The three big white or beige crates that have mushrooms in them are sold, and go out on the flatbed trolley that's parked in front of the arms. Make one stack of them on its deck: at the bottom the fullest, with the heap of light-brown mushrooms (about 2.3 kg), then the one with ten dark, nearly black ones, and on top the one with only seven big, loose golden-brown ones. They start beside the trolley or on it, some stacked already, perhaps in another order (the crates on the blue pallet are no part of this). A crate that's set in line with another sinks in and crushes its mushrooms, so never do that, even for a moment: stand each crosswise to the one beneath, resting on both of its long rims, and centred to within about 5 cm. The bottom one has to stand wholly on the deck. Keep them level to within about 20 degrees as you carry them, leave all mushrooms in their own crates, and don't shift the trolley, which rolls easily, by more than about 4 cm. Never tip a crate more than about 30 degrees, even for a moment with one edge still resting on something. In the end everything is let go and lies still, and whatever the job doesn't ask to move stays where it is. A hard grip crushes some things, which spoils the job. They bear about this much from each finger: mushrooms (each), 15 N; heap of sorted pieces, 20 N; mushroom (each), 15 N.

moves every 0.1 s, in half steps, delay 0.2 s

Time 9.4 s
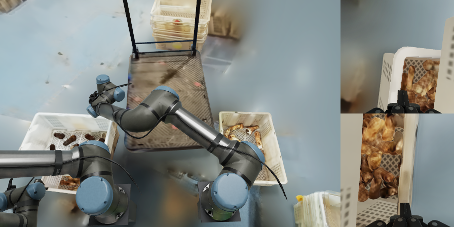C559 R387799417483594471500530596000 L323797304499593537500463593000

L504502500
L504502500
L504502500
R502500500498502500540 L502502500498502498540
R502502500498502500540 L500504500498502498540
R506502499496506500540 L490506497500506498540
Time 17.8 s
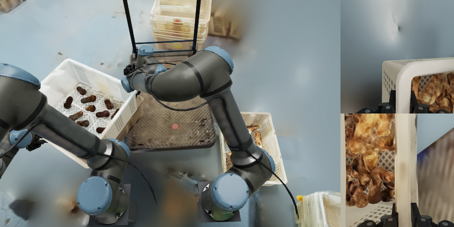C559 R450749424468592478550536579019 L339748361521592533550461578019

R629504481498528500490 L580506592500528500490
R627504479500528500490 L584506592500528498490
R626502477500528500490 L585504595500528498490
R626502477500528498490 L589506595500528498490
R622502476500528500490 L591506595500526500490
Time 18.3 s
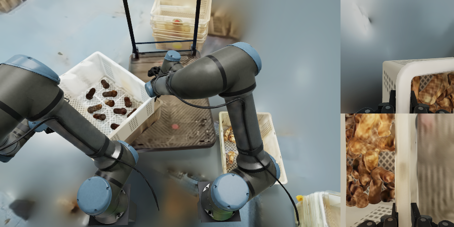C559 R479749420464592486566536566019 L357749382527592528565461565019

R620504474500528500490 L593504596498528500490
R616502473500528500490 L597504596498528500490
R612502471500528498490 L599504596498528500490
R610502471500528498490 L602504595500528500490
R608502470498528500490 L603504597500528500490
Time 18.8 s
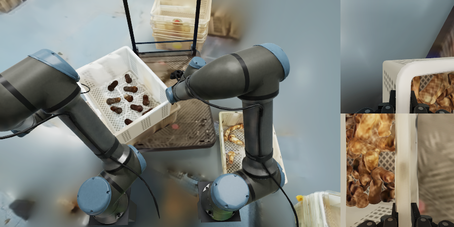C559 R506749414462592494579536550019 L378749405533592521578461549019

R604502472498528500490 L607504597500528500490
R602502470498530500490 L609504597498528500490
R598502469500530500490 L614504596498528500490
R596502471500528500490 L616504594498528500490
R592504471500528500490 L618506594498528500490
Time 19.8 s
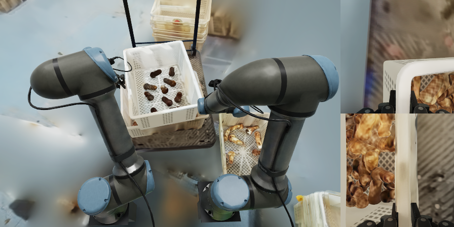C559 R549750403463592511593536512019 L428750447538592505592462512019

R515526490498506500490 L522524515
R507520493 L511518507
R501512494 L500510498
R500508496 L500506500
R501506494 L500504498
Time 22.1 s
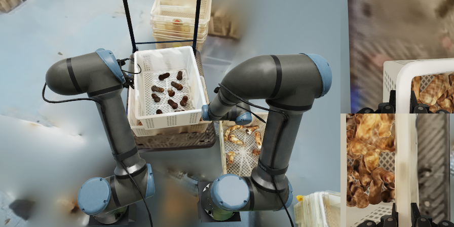C559 R553760401464592513593536507019 L435760452538592504592462508019

R500508500 L498508500
R500504500 L498504500
hold
hold
hold
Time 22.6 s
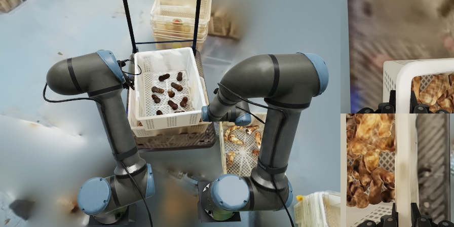C559 R553762401464592512593536507019 L435762452538592504592462508019

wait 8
R500502500500500500540 L498504500500502500540
R500502500500500500540 L498504500500502500540
R500502500500500500540 L498504500500500500540
R500502498498500500534 L500506496498500500533
R500504498498500500522 L500506496498500500522
R500502498500500500510 L500504496498500498509
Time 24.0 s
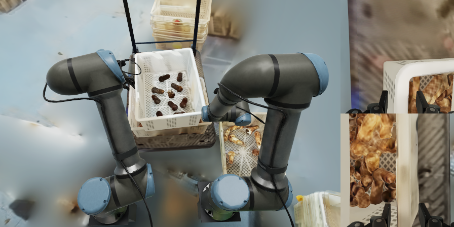C559 R553761401463592513593536507052 L435762452538592504592462507053

hold
hold
hold
hold
hold
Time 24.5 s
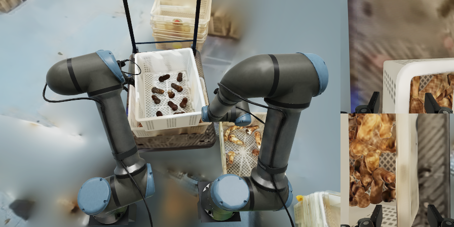C559 R553762401463592513593536507062 L435762452539592504592461508063

hold
R502494500500500500508 L498494500500500500508
R506488501500500500508 L496488500500500500508
R516454502500500500508 L484454498500500500507
R524424505 L472422501
R528380505 L466378500
R526360505 L468356502
R520340504 L476336501
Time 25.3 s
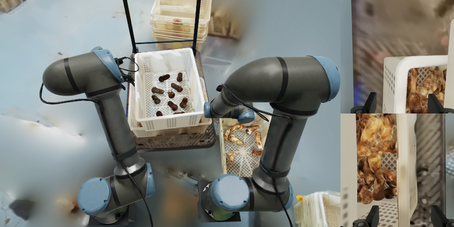C559 R556750401464592512593536507070 L432752451539592503592461508070

R514338504 L481332504
R510338501 L490334501
R508342499 L492336499
R515366490500500498500 L509362475502502502500
R522390480 L521384456504502504500
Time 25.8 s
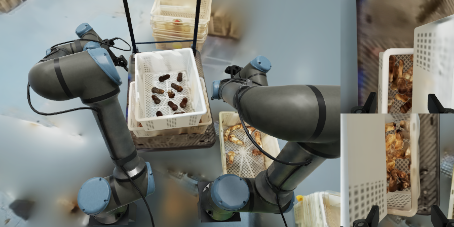C559 R560715402464592512593536507070 L428716451539592503592461508070

R536436464499502494500 L548432417503502506500
R544462455499502494500 L567460393503500508500
R551490444497502492500 L582486371505502509500
R553496440497500494500 L584490369505502509500
R554500438497502492500 L586496365505502509500
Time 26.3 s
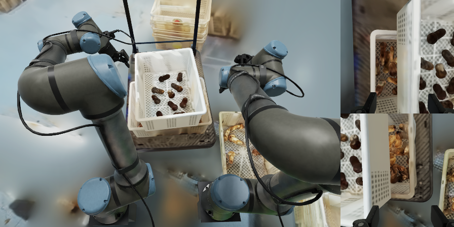C559 R568699394467594512594532506070 L439701432535594504593465507070

R553498440497502492500 L586496365505502509500
R553498440497502492500 L586496365505502509500
R556500438497502494500 L586494365505502509500
R554500438499502494500 L588496365505502509500
R554500438497502492500 L586496365505502509500
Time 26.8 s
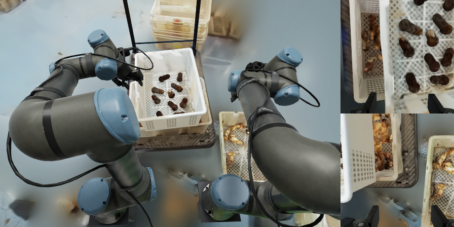C559 R580699380473596509596527504070 L459701401529595506596471504070

R553500440497500492500 L586496365505502509500
R554500438497502492500 L586496365505500509500
R555504444497502494500 L590500370505502509500
R556508450497502492500 L591504378505502509500
R569526480497502492500 L602522405505502509500
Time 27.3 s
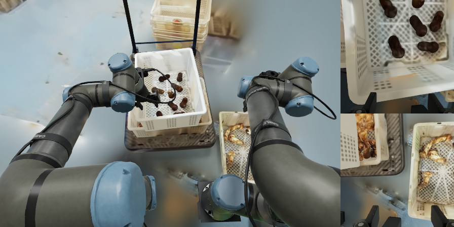C559 R592699367479597508598521502070 L479700370523597509597477502070

R578540505497502492500 L611538429507502509500
R592562543497502494500 L627560465505502509500
R597572562497500494500 L633572481505502509500
R604582577497502492500 L639580496505500509500
R606582577497502492500 L639580498505502509500
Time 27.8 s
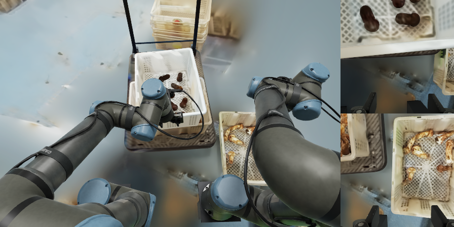C559 R610709370485599506599515500070 L504710355516598512599484500070

R605584579497502492500 L641580501505502509500
R605584579497502492500 L639580500505502509500
R603584579497502492500 L641580501505502509500
R603584579497502492500 L641580501505502509500
R603584579497502494500 L641582501505502509500
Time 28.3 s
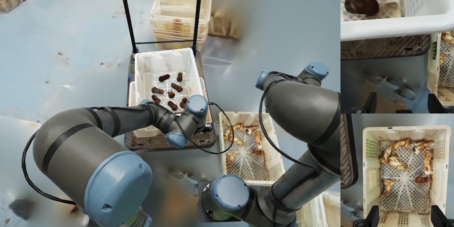C559 R634728388492600504600508498070 L536729355509598516600491499070

R603586579495502493500 L641582499505502507500
R604586577495502493500 L639582500505502507500
R600588576495500491500 L637584500505502507500
R585600562497502494500 L613596499505500507500
R569612550 L591610499503500506500
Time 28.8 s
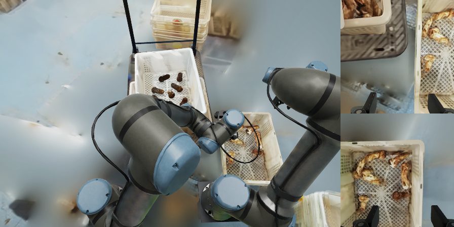C559 R657747406497600500600503497070 L567748355503598519600497497070

R541632527500502498500 L552628500
R522644515 L532640502
R506634503 L510630501
R502616500 L506612501
R500570500 L502568500
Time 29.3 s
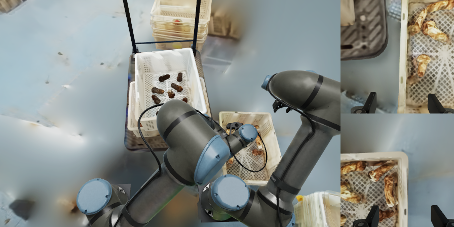C559 R667776412500600500600500496070 L579777355500598520600501497070

R500542498 L502540500
R500512500 L504510500
R500508500 L504504500
L504498502
L502498502
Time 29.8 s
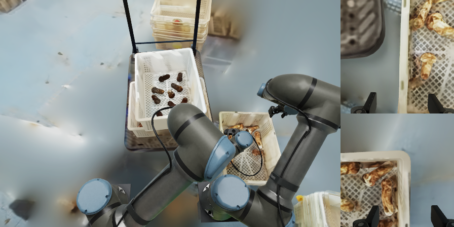C559 R667786412500600500600500496070 L579787354500598520600501497070

hold
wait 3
R500512502 L500510502
R502524504 L502522504
R501560508 L503558506
R503588510 L505584511
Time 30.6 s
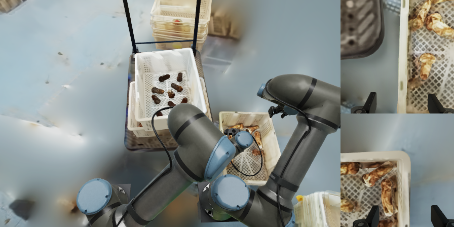C559 R667788413500600500600500496070 L580788355500598520600500497070

R501596506 L501592508
R500582502 L502580504
R498560500 L500560500
R500548500 L502550502
R500530502 L500530500
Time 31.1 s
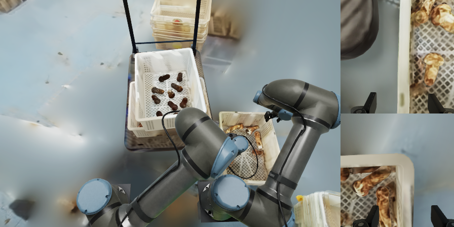C559 R667806414500600500600500496070 L580806356500598520600500497070

R500520500 L500520500
R500508500 L500508500
L500504502
hold
hold
